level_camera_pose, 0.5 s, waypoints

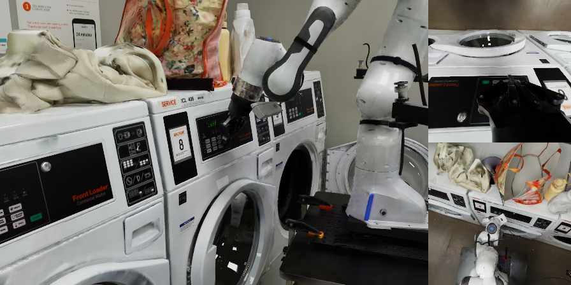R 34 289 1224, -34 91 21, -53 0 -85, 0. Camera 146, 0 23 97, 100 0 0
R508572556466591521447500415000

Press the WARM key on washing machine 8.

R508572557465591522446500416000
